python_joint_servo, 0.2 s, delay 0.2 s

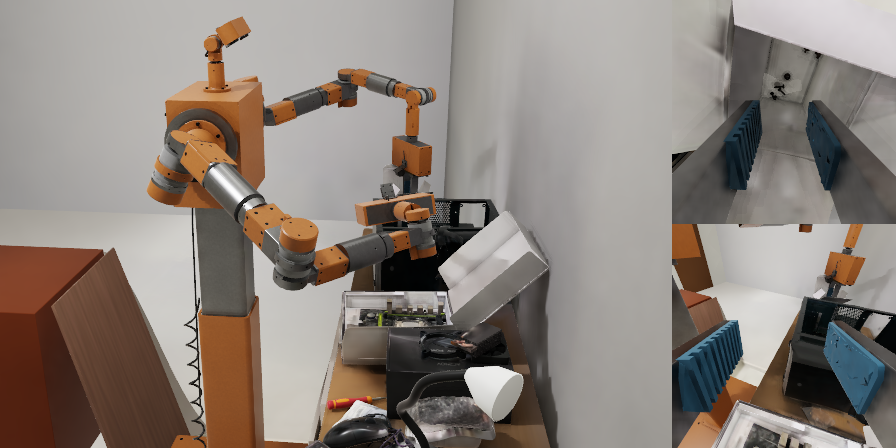R joints -26 48 19 -88 144 65 -88, 410 -122 305, -28 92 -26, 94 31 10, 54. L joints -12 41 15 -89 82 -84 -71, 476 421 171, 0 0 -100, -53 85 0, 30. Camera 473 -1775 862, -10 93 -34, 99 10 0
right.servo_j([-0.448, 0.843, 0.337, -1.542, 2.512, 1.133, -1.530])
right.gripper.move(0.054)
left.servo_j([-0.207, 0.718, 0.265, -1.556, 1.436, -1.462, -1.237])
left.gripper.move(0.030)

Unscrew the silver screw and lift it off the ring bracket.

left.servo_j([-0.231, 0.715, 0.258, -1.560, 1.422, -1.488, -1.237])
